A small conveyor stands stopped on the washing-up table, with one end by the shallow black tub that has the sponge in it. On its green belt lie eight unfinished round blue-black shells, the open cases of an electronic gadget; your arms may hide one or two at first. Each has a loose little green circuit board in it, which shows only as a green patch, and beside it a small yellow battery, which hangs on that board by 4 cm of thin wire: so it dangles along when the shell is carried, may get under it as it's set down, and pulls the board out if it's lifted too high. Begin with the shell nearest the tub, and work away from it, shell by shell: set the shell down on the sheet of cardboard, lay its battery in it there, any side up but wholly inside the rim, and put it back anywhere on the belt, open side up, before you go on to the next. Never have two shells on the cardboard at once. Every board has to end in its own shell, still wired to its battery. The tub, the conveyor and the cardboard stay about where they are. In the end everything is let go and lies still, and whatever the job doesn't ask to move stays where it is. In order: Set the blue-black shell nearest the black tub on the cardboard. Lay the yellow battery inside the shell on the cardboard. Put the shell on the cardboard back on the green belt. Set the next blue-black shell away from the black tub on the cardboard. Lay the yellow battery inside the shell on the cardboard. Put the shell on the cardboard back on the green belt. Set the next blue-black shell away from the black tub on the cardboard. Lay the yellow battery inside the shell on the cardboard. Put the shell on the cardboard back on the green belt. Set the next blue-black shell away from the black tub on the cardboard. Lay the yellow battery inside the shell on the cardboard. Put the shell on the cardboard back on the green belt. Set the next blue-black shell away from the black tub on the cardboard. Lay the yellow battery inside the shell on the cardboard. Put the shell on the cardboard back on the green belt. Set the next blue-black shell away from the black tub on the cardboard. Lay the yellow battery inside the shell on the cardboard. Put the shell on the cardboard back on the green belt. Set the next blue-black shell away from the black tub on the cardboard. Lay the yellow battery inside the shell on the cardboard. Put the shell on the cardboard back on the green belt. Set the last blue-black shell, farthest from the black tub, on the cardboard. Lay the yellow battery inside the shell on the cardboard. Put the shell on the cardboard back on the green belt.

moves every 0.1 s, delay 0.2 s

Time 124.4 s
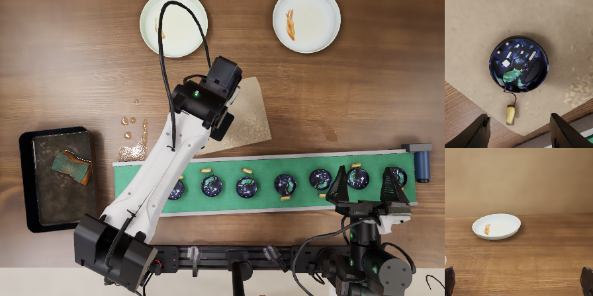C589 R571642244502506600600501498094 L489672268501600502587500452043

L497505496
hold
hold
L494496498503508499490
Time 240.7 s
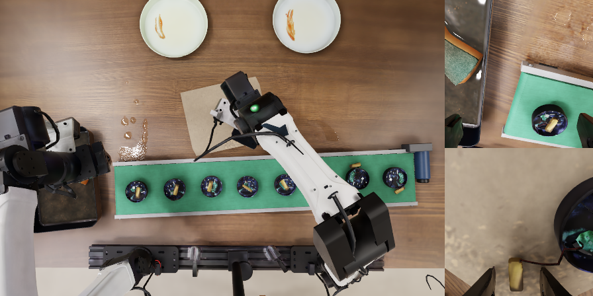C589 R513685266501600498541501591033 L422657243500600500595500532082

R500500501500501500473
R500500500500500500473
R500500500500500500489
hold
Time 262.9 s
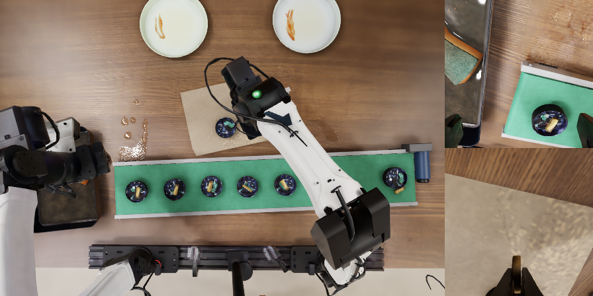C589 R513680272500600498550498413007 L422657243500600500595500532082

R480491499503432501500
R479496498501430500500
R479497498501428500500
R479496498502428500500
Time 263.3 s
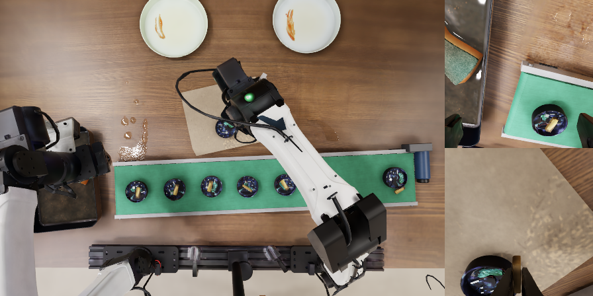C589 R509678271499600499590500455007 L422657243500600500595500532082

R479491499502428501500
R478489500503428502500
R480490501503434502500
R482492501503440502500
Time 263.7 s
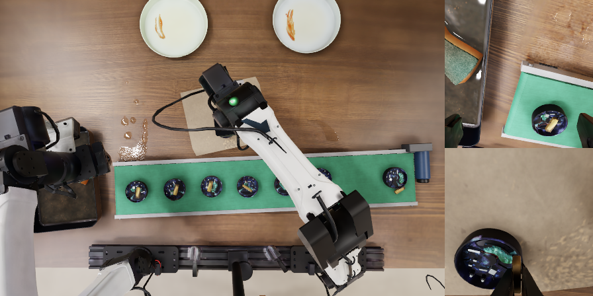C589 R503679268501600497597500524007 L422657243500600500595500532082

R486498502502455501500
R488503502502467501500
R492506501501480501500
R495507500501489501500
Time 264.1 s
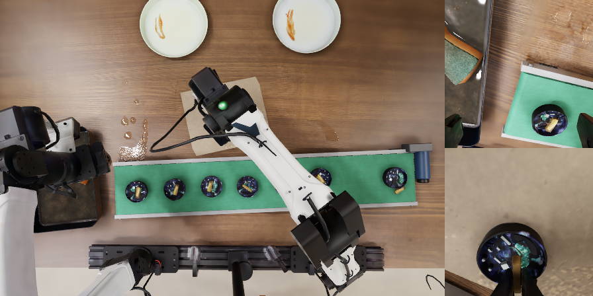C589 R499680267502600497571501571007 L422657243500600500595500532082

R498503500501494500500
R500502498500497500500
hold
R499499499
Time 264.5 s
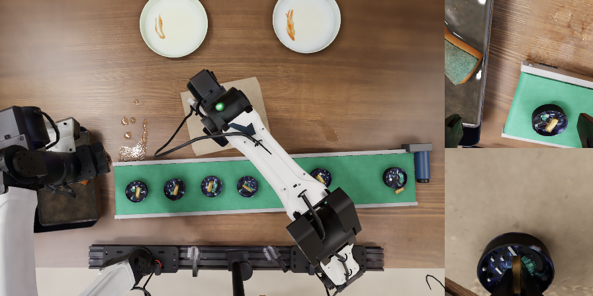C589 R498682267501600498562501579007 L422657243500600500595500532082

R498497500
R498497500
R498497500
R498497500
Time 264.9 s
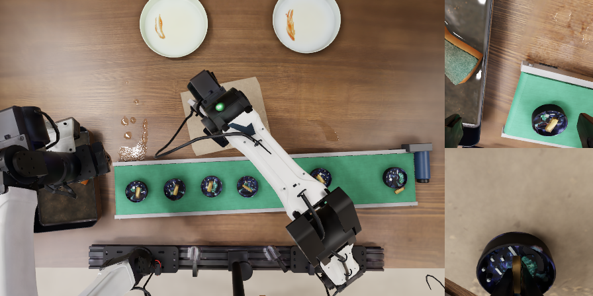C589 R498683267502600497561501579007 L422657243500600500595500532082

R498498500
R499498500
R499498501
R500498501
R500498501
R500498501
R500498501
R500498501
R500498501
R500498501
R500498501
R500498501
R500498501
R500498501
R499498501
hold
R500498501
R500498501500500500512
R499498501500500500512
R499498501500500500507
R499498501
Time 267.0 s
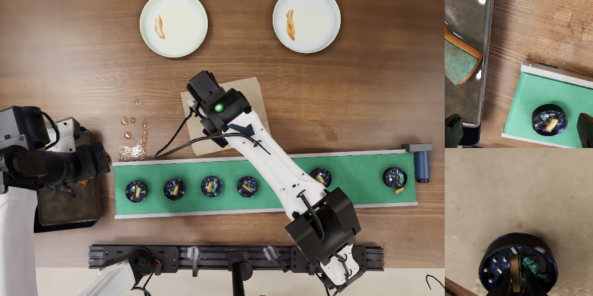C589 R498683267502600498560501580018 L422657243500600500595500532082

R499498502
R499499501
R497485504502500501500
R496473505503500502500
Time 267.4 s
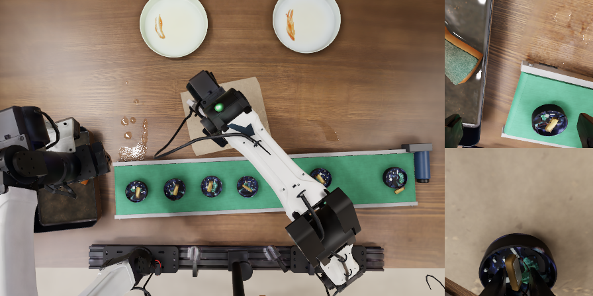C589 R498683267501600498560501580018 L422657243500600500595500532082

R495468506505500503505
R496467504505500504505
R498471502504500503540
R498476501504500503540
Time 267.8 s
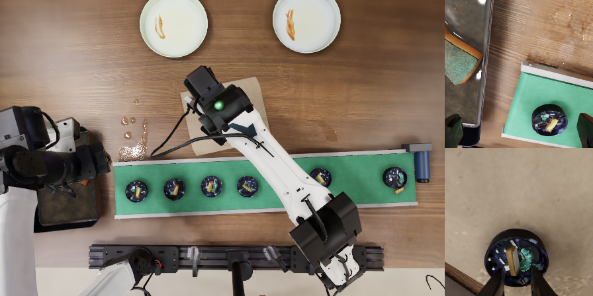C589 R497677268500600500560500580021 L422657243500600500595500532082

R500491499502500502540
R503504496501500500523
R504517494498500498511
R505527493497500497500
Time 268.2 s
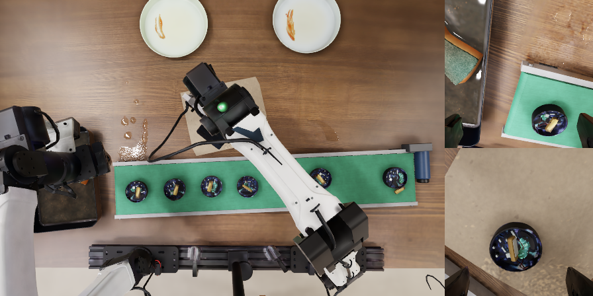C589 R496671269497600503560499580077 L422657243500600500595500532082

R505533493496500496500
R508540490494500495500
R508538490494500495500
R508537489493500494500
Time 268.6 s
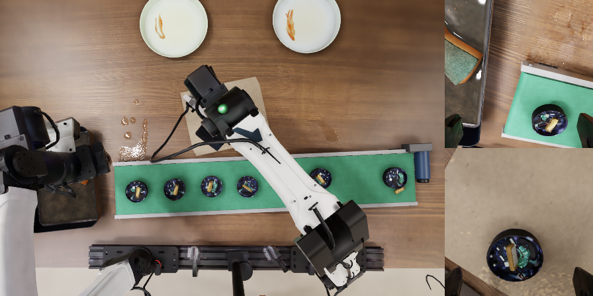C589 R496675269497600504560499580083 L422657243500600500595500532082

R508529490494500495500
R507523491495500496500
R506521492496500496500
R506520492496500496500
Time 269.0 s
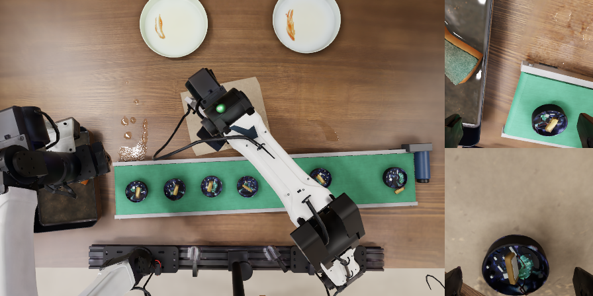C589 R497679269498600502560500580083 L422657243500600500595500532082

R506520492496500496500
R506517493496500497500
R503511495498500498500
R501504498
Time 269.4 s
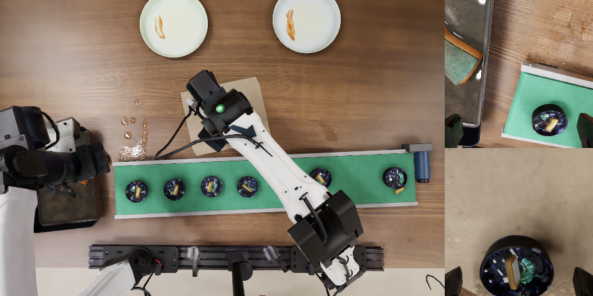C589 R498683267500600499560500580083 L422657243500600500595500532082

hold
hold
hold
R500500500500500500464
R500500500500500500464
